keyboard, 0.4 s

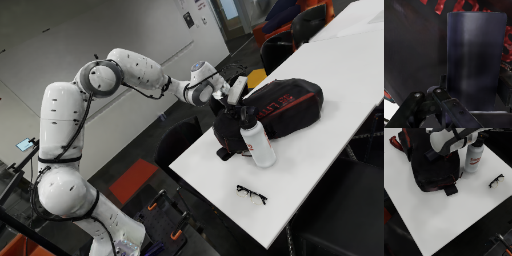R 1 512 922, 24 94 24, -68 33 -65, 60. Camera 681, -24 44 86, 88 48 0

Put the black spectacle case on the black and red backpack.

> f7 x39
